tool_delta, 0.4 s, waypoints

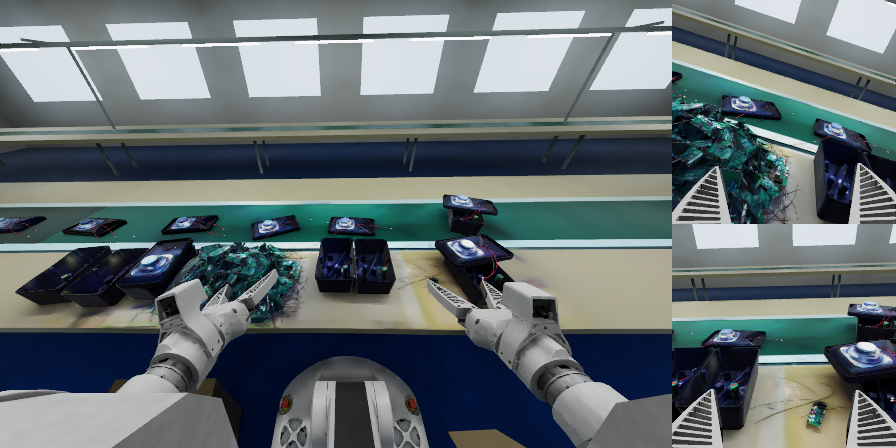R 286 411 330, 0 36 93, 100 3 -2, 119. L -217 401 340, 4 34 94, 95 -31 8, 119. Base. Camera 654, -1 56 83, 100 2 0

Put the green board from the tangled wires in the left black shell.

R500500500 L500500500 B520498499
